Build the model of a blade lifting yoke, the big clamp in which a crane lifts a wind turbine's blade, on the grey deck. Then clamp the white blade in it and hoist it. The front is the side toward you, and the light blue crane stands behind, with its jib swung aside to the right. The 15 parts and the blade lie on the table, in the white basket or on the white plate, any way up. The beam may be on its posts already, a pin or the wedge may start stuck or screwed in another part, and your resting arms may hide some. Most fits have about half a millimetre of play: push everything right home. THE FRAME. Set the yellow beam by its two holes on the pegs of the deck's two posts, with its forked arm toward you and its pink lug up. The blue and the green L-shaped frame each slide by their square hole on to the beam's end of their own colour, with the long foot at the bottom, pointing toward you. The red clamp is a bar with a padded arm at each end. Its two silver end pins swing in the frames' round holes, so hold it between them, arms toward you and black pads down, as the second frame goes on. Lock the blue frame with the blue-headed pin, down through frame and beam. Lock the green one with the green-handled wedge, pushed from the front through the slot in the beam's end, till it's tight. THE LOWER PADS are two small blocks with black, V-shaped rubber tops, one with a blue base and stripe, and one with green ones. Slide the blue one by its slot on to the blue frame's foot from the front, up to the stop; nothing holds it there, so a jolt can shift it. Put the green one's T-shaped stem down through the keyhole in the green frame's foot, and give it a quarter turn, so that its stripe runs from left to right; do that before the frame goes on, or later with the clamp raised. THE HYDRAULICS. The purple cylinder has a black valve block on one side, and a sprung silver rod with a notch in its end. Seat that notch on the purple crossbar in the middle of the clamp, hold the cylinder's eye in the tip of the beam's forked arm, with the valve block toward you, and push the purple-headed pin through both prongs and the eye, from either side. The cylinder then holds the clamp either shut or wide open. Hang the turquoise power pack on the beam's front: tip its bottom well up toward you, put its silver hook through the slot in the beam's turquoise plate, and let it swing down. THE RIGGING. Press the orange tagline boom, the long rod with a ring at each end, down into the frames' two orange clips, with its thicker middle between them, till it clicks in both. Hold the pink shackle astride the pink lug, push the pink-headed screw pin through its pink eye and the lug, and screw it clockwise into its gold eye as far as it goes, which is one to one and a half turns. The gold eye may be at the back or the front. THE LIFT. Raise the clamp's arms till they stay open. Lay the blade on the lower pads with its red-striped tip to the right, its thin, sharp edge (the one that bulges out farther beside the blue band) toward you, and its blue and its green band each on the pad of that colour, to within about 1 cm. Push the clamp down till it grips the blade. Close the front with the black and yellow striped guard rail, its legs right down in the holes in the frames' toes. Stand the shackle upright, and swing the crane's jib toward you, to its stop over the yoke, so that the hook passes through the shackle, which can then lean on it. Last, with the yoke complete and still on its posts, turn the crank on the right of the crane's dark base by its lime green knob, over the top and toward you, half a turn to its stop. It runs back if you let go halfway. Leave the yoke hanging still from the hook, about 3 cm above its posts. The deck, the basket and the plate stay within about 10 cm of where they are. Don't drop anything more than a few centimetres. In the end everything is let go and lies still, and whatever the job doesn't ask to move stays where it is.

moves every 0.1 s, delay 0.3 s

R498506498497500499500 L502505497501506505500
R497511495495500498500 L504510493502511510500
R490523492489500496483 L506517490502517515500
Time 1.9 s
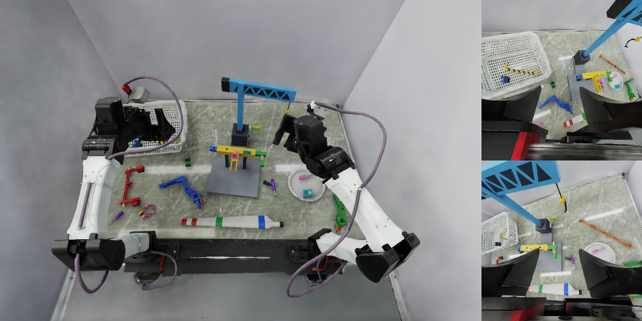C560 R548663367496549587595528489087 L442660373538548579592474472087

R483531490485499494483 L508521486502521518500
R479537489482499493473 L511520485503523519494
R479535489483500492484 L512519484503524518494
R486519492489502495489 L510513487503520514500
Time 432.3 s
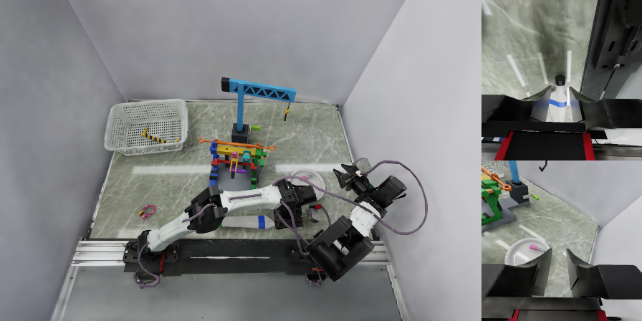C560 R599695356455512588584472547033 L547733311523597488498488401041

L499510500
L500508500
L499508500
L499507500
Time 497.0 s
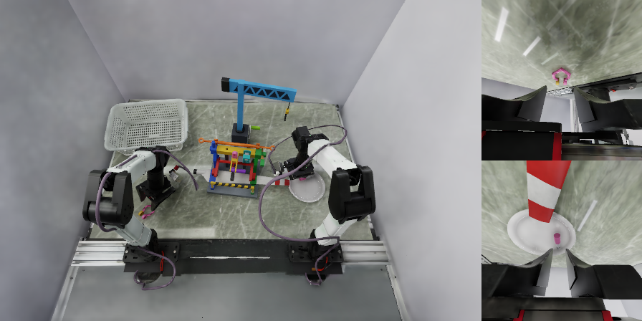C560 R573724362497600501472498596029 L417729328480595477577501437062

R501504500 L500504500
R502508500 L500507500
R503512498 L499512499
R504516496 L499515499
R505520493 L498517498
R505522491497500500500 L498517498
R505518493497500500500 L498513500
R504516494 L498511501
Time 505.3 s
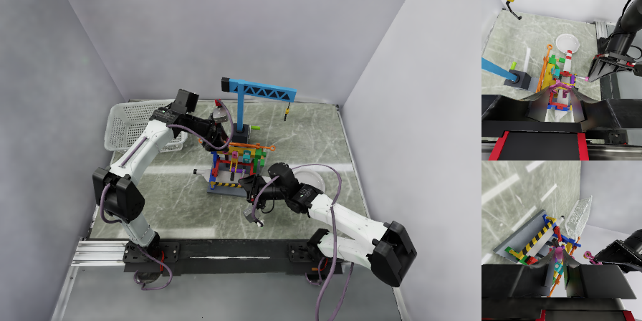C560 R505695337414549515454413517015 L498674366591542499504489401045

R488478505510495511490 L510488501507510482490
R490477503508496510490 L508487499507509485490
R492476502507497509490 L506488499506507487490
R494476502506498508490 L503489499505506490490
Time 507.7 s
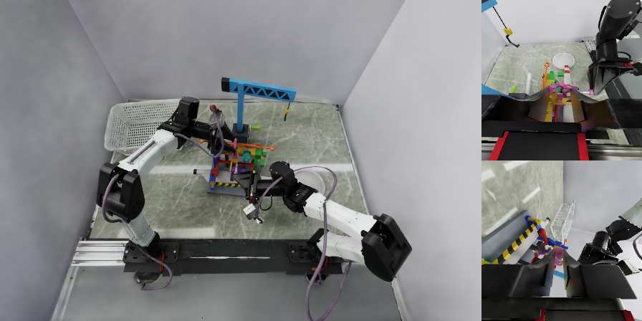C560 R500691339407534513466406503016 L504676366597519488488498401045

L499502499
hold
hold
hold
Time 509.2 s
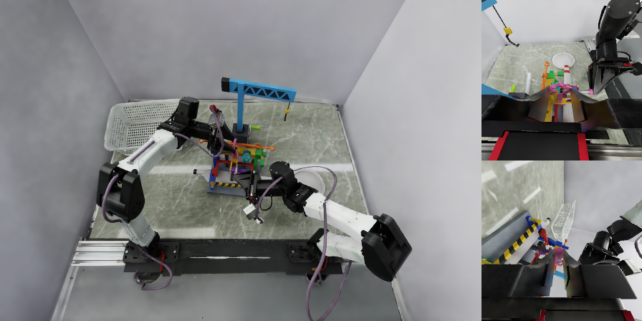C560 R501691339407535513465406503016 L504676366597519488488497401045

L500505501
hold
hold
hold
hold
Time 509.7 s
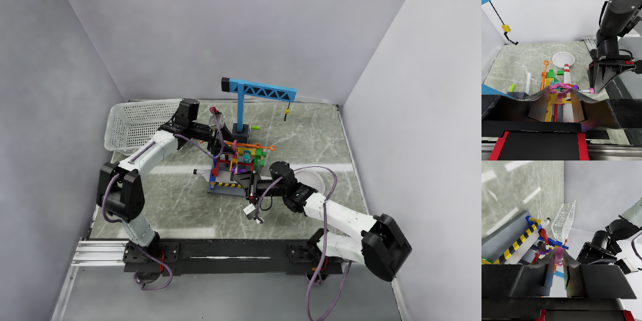C560 R501691339407535513465406503016 L504678366597519488488498401045

hold
hold
L500501499499500501490
L500501498499501502490
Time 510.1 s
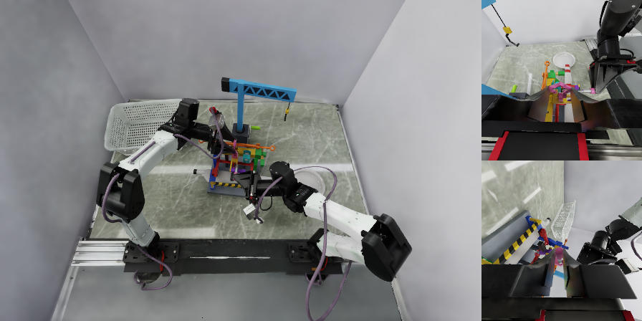C560 R501691339407535513465406503016 L504678366597519488488499401045

L500502498
L500502498
L501501500
L501501501
L501502501
L501503501
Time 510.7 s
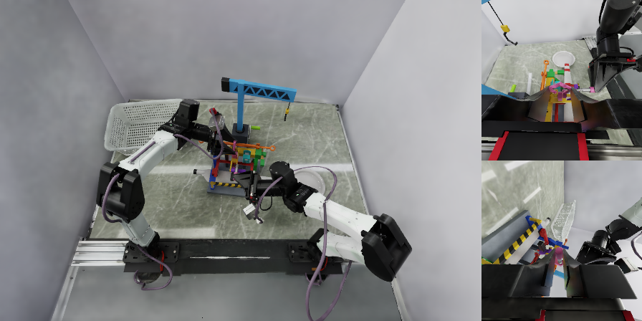C560 R501691339407535513465406503016 L504679365597520487487500401045

L501503501
L501503501
L501503501
L501503500
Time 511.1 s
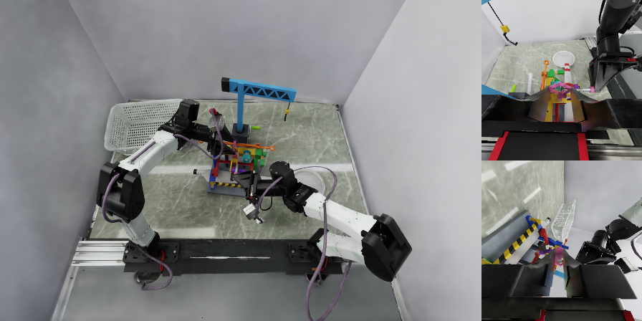C560 R501691339407535513465406503016 L504679365597520487487500401045

L501503500
L501502501
L501502501
L501502501
L501502501
L501502501
hold
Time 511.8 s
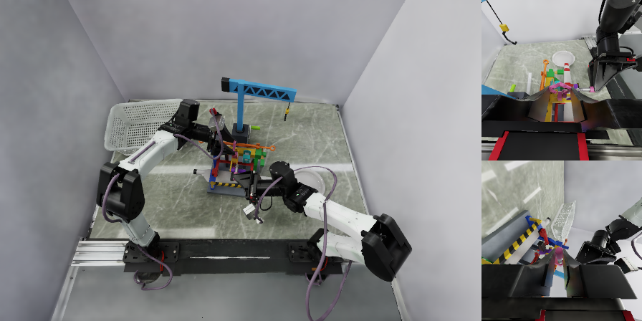C560 R501691339407535513465406503016 L504679365597520487487499401045

hold
hold
hold
hold
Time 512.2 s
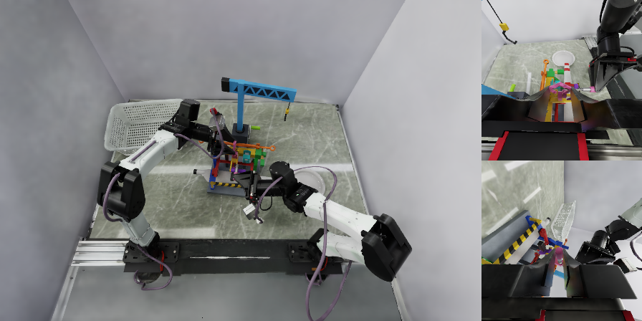C560 R501691339407535513465406503016 L504679366597520487487499401045

hold
R498500501501500500490 L501500500
R496500501 L501502500
R494501503502500500490 L501504500
R491502504 L501507500
R490504504503500500490 L501509500
R489506504 L501511500
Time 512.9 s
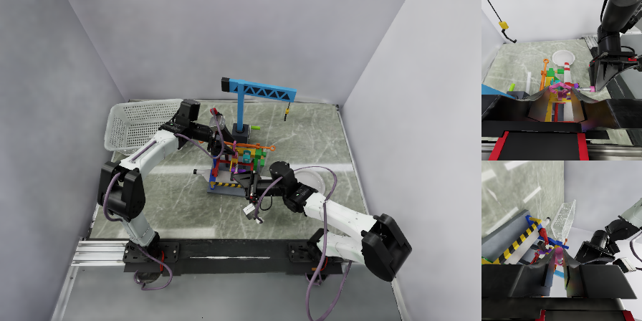C560 R501691340407535513465406503016 L504680366597521487487498401045

R491505503 L501513500
R492504503 L501514500
R494503502 L501512500
R495502501 L501510500
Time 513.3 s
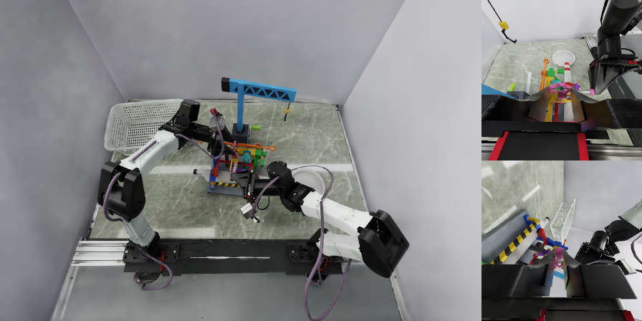C560 R499692341407534514466406502016 L504680366597521487487499401045

R496502500 L501508500
R496502500 L501507500
R497503500 L501507500
R498502500 L501507500
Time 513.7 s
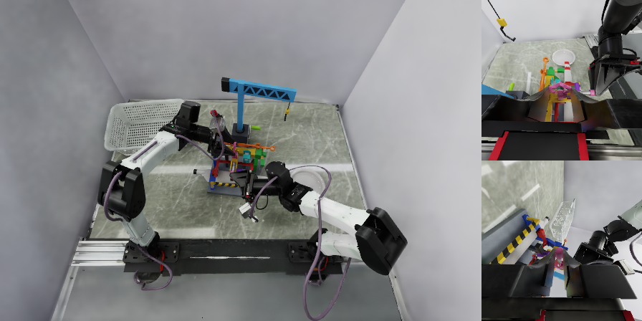C560 R498692341407534515466406501016 L504682366597521487487499401045

L501506500
L501503500
hold
hold
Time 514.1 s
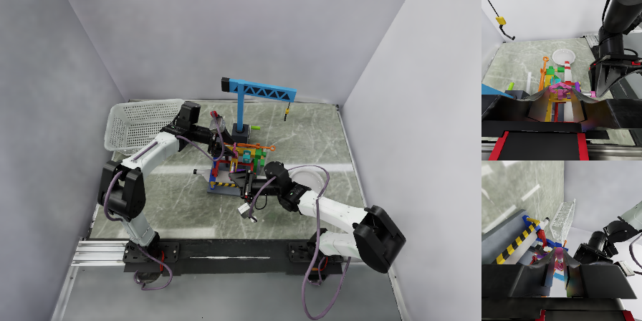C560 R497693341407534514465406501016 L504683366597520488488499401045

hold
R501500502 L501501500
R502500505 L501502499
R502500507 L502502499
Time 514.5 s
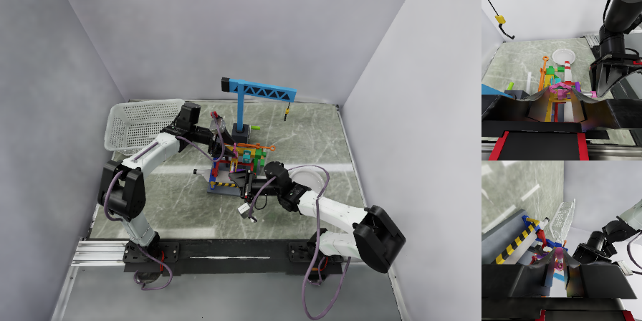C560 R497692341407534515466406501016 L504683366597520488488499401045

R502501508 L502502499500501501490
R503501507
R504501507
R503500504 L500498499
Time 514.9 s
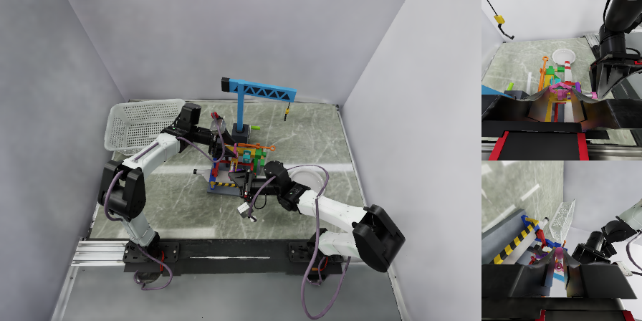C560 R496692342407534515466406500016 L504684366597520488488499401045

R502500502 L499496499
L499496499
L499495499
R502500500 L500496499
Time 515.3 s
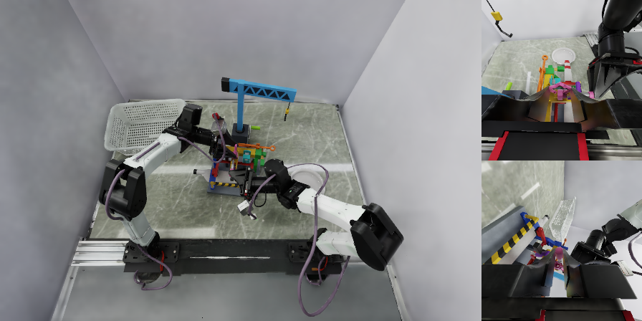C560 R497692344407534516465406500016 L505685366597521487487498401045

R502500501 L500497499
L500498499
L500498499
L500498499
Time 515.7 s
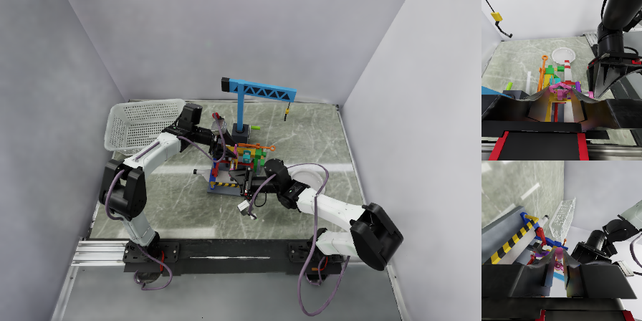C560 R497692344407534515465406500016 L505685366597522487487499401045

R500502499
R501502499 L500498499
R501502500
R501502500
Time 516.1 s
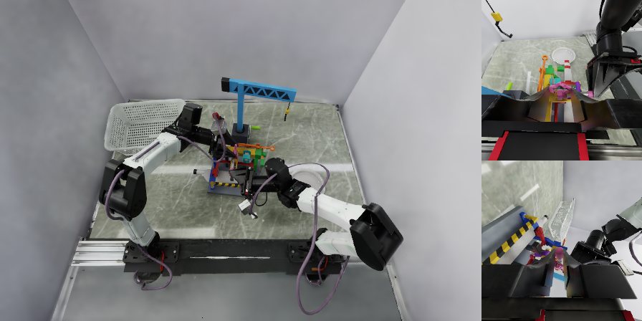C560 R497692344407534514466406500016 L505684366597522487487499401045

R501502500
hold
hold
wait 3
R500500501
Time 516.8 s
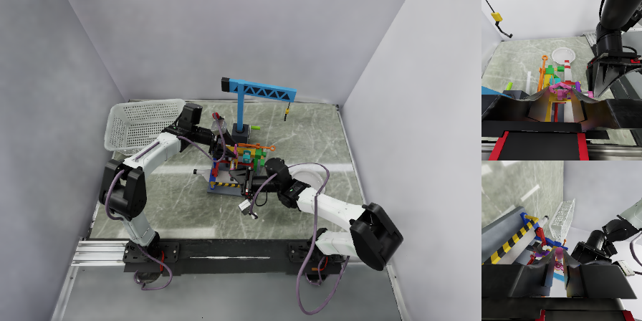C560 R497692344407534514466406500016 L505684366597522487487499401045

R501500503 L500498499
R501500505 L500497499
R501500506 L499497500
R500500505 L500497500
R499499504 L500498500
R498498502 L499499499
R498497501 L499499500
R498497499
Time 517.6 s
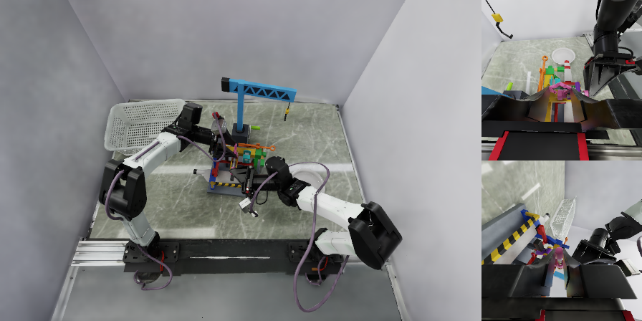C560 R498693346407535515465406501016 L505684366597521487487499401045

R498498499
R498498499
R498498499
R499498499
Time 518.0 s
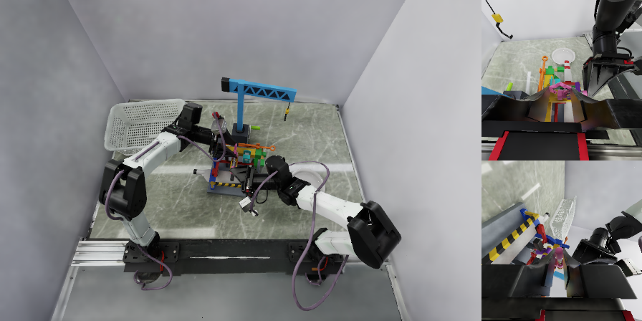C560 R498693347407535515465406501016 L505684366597521487487499401045

hold
hold
hold
hold
R500500501
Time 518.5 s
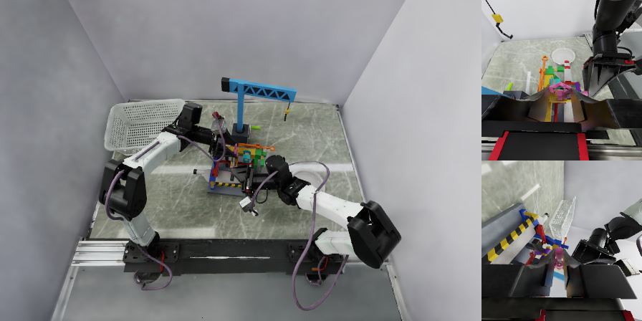C560 R498692346407534514466406501016 L505684366597521487487499401045

R500500502500499500490
R500500504
R501500506
R501501506
R501501506
R501500507
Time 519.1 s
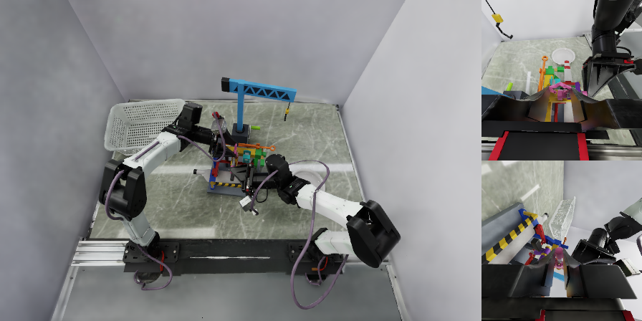C560 R498692347407534513466406500016 L505684366597521487487499401045

R501500508
R501500510
R502500512
R500500500500500500490 L502499499
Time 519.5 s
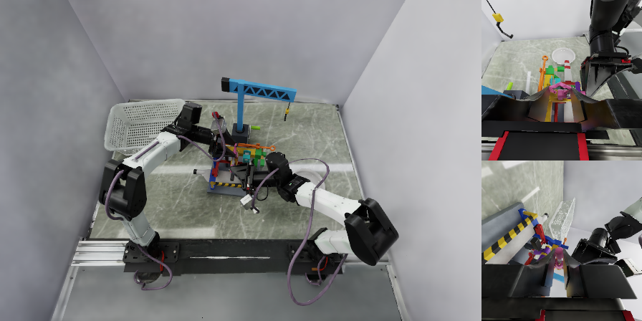C560 R497692348407534511466406500016 L504684366597522487487498401045

L502499499
L502499498
L502499499
L502499499
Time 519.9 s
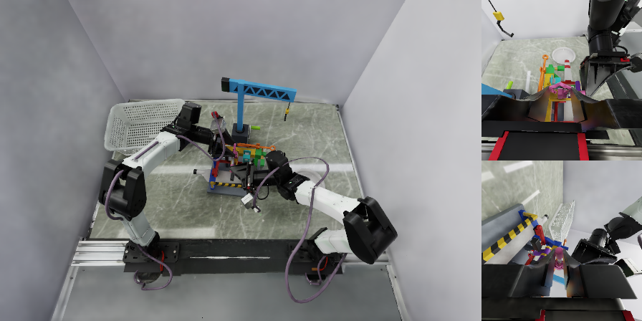C560 R497692348406533509466406501016 L504684366597522488488498401045

R500500500 L502499499
R500500500501504499490 L502499499
R501500500501505499490 L502499499
R501500500502506499490 L502499499
R502500499501505500490 L502499499
R502500499501504500490
R502500498501503501490
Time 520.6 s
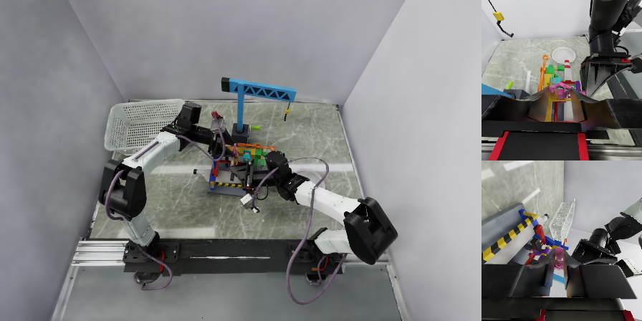C560 R497692348407535511465406501016 L504684366597522487488498401045

R501500498
R501500498
L498501500
L498501500
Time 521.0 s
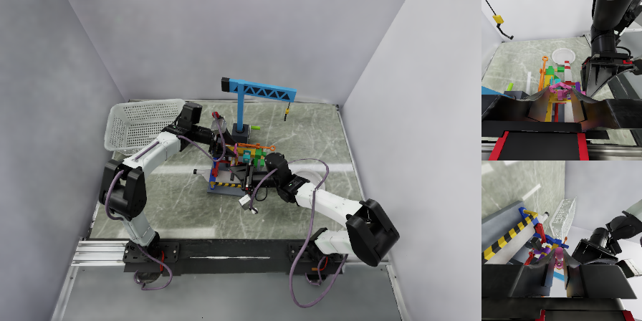C560 R497692348408535514464407501016 L505684366597521487487499401045

L498501500
L498501500
L498501500
R500501498 L498502500
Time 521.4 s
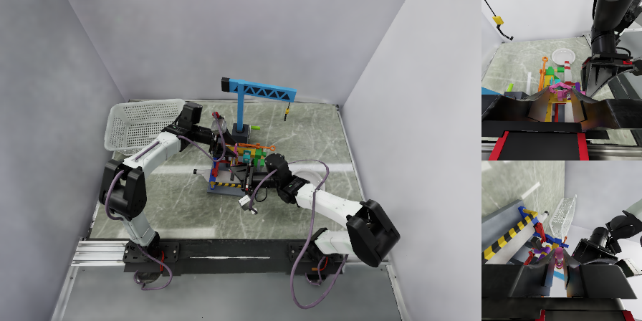C560 R498692348408535516465406500016 L505683366597521487487499401045

R500501498 L498502500
R499502498 L499502500
R499502498 L499502500
R499502498 L499502500
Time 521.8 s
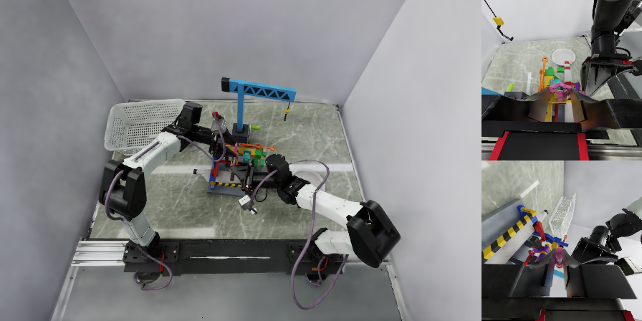C560 R498692348407534517466406500016 L505683366597521487486500401045

R500502498 L499503500
R500501498 L499502500
R500502498 L499502500
R500501498 L499502500
R499501498 L499502500
L499502500
L499502500
L499502500
L499502500
L499502500
L499502500
L500502500
L500502500
R500499500
R500498501500500502490 L499502500
R500498501 L500502500
R501498502500500503490
R501498503501501503490
R501497504501501504490
R501497506502502504490
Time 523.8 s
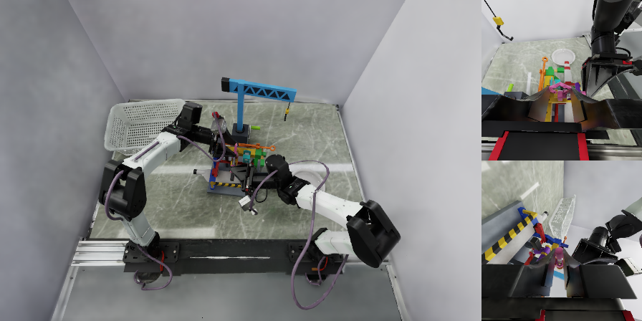C560 R498692347407534515466406501016 L505683365597521487486500401045

R501496506502502504490
R501497505502501504490
R501499505501501503490
R501500504500501503490
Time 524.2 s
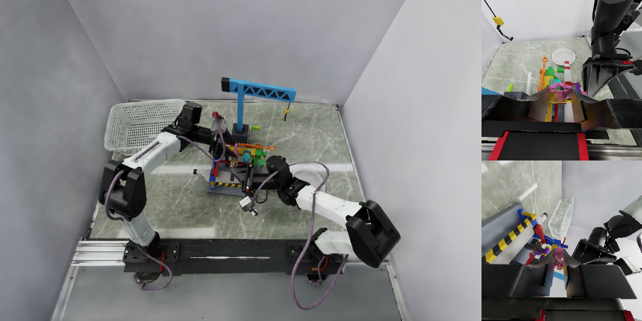C560 R497692347406531515468405500016 L505683365597521487486500401045

R501500504500501503490
R501499503501501503490
R501499503501500503490
R501499502
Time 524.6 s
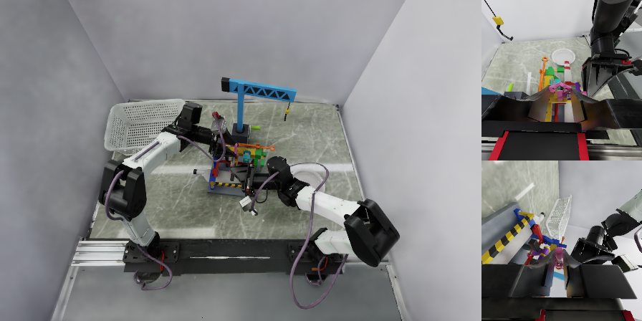C560 R497692347405528515471404500016 L505683365597521487487500401045

R500499502501500503490
R500499502
R500499502501501503490
R500499502
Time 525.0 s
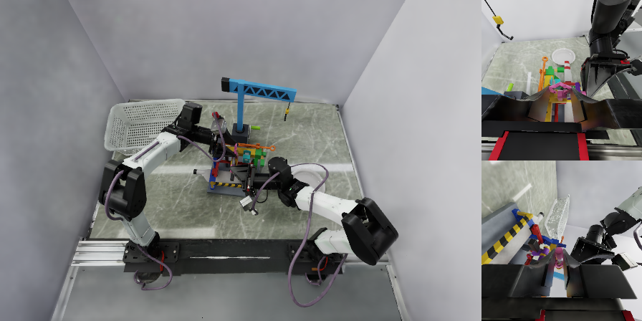C560 R497692348405526515474403500016 L505683366597521487487499401045

R501498502501501503490
R501499502
R501499502501501503490
R501498502
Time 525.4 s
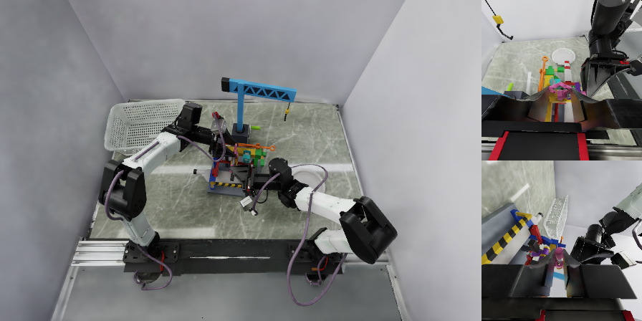C560 R497692348404523515476403499016 L505684366597521487487499401045

R501499502501500503490
R501499502
R501500502501500503490
R501501502499501502490
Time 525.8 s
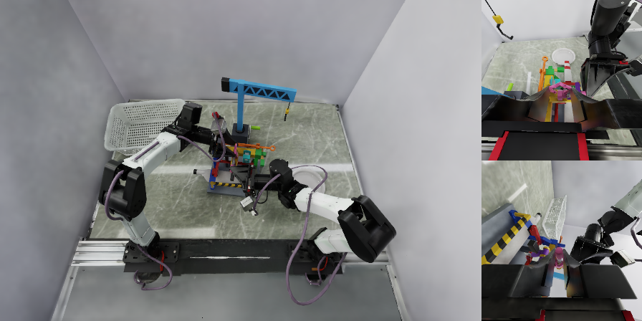C560 R497692348403521515479402499016 L505684366597521487487499401045

R501501502
R500501502498501500490
R500502503498500500490
R501502503
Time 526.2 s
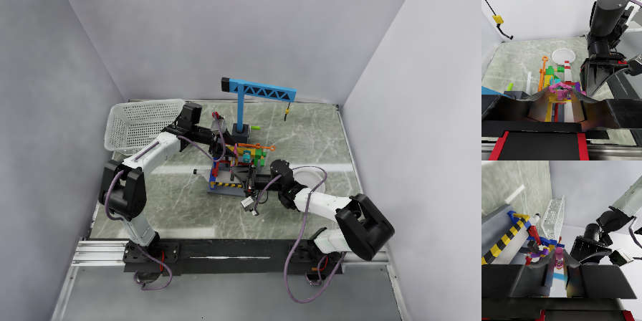C560 R497692348403518514481402499016 L505684366597521487487499401045

R500502504497500499490
R500501504
R500501505
R500501505
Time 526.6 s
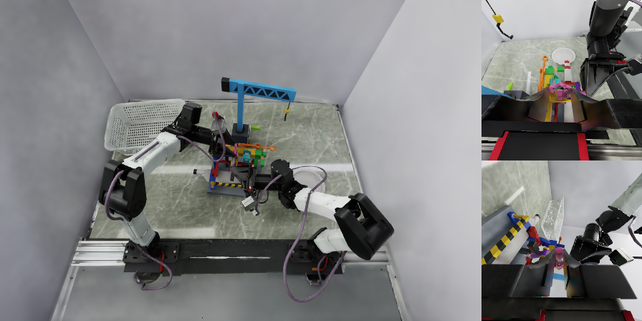C560 R497692348402518513482402499016 L505684366597521487487499401045

R500501506
R499501505
R498500504
R498500504
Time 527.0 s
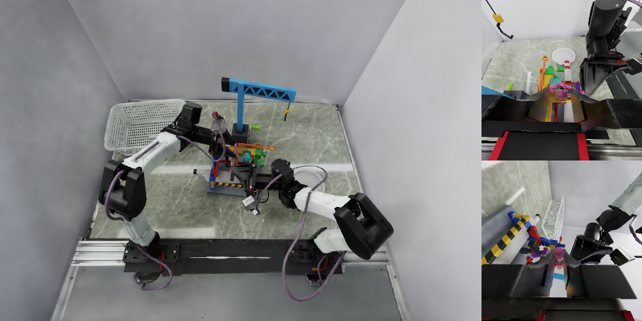C560 R498692348402518513482402500016 L505684366597521487487499401045

R498500503
R498500503
R498500503
R498501502
R499501501
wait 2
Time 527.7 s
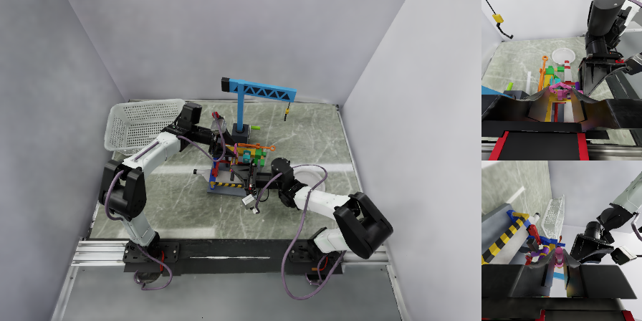C560 R498692349403518514482402501016 L505684366597521487487499401045

hold
hold
hold
hold
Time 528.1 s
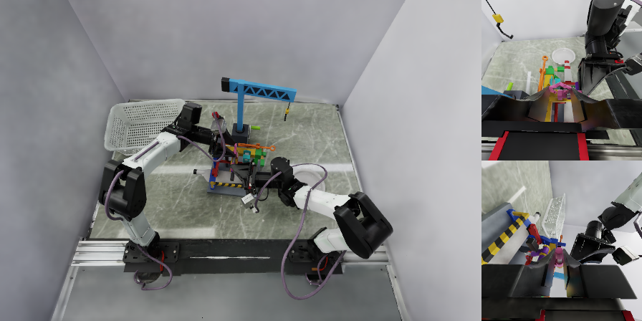C560 R498692350403519514481402502016 L505684366597521487487499401045

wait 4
R500501500
hold
R500501501
R500501502
R500501503
R501501504
R501501505
R501501506
R501501506
R501501505
R501501505
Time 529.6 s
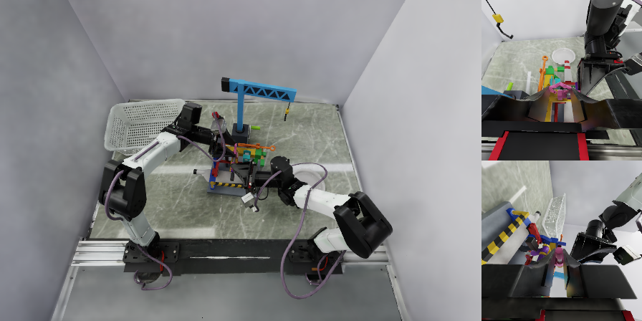C560 R498692351403519515481402502016 L505684366597521487487499401045

R501501505
R501501505
R501501505
R501501507
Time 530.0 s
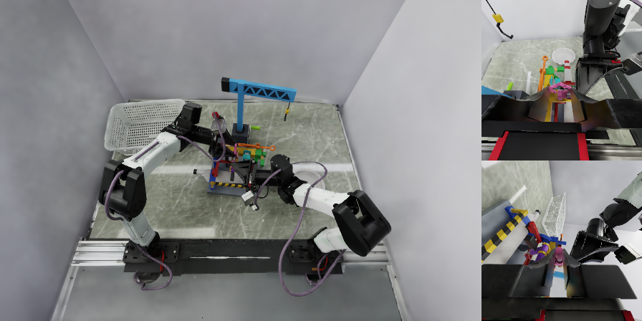C560 R498692352403519515481402503016 L505684366597521487487499401045

R501501508
R501501507
R501502505
R501501505
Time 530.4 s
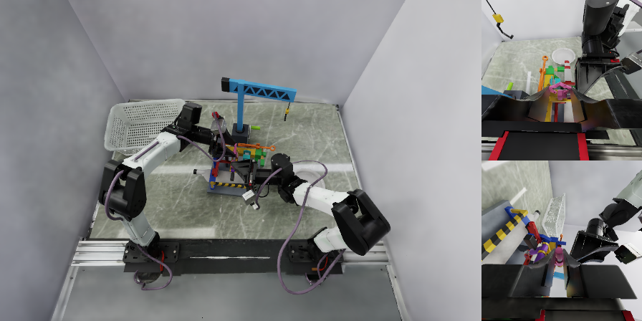C560 R498692353403519513481402503016 L504684366597521487487499401045

R501501504
R501501504
R501501504
R500500500500500500490
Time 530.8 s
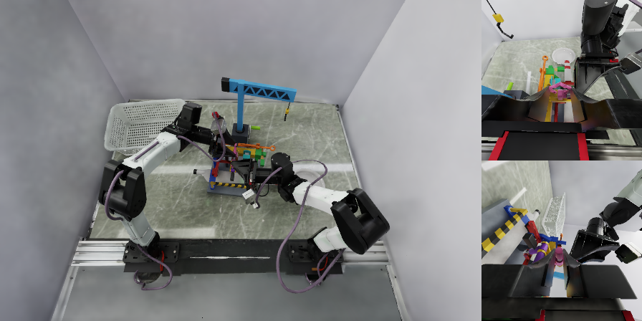C560 R498692353403519513481402503016 L504684366597522487487499401045

hold
hold
hold
R500500500500500500514
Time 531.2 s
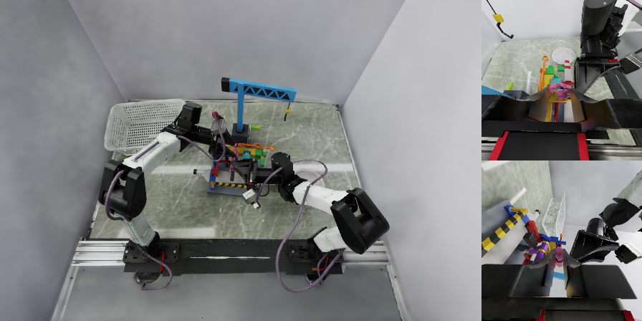C560 R498692353403519512481402502016 L504684366597522487487499401045

R500500500500500500513
R500500500500500500512
hold
hold
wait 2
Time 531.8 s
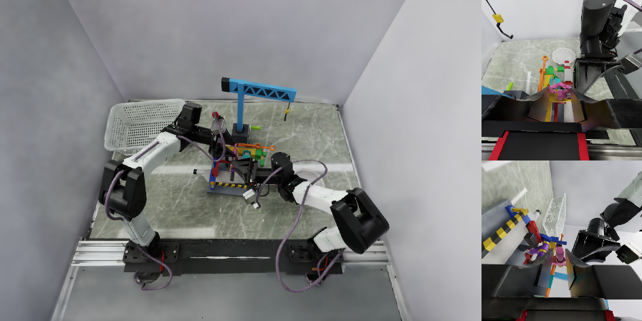C560 R498692353403519512481402503028 L504684366597521487487499401045

hold
R500498501
R501499496
R501499492
R504499485500501500500
R506498478500502500500
R508499477500506501500
R508501479500509501500
R507504489499515501500
R506503497500520502500
R505499501501522503500
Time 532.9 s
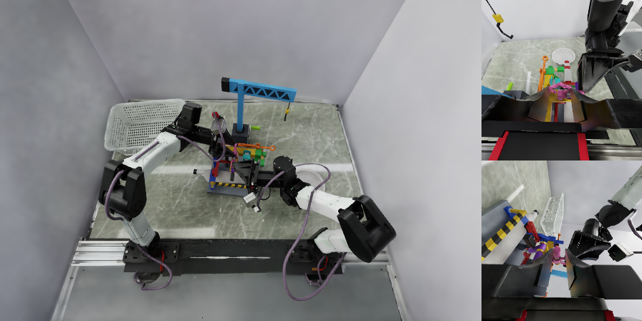C560 R500690349403518516482402501028 L504684366597521487487499401045

R506498502502523503500
R508497503502524504500
R509496503503524504500
R510495503503524505500
